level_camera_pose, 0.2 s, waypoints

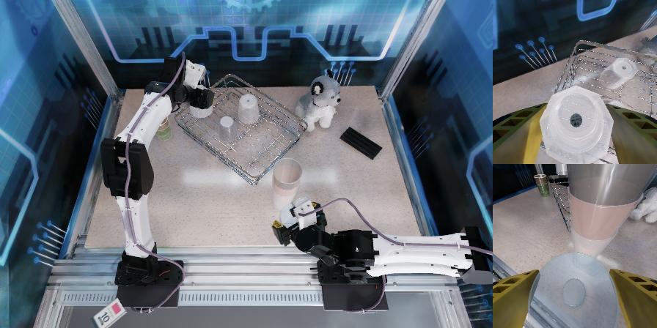R 125 837 314, -43 51 74, 86 -1 51, 93. L -171 759 724, 28 71 64, 92 0 -40, 72. Camera 961, -1 86 51, 100 1 0
R531709328457551574586499551093 L457690431528571564592500460072

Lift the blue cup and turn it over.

R531708329457549576587500549093 L457689431528571565592500460054
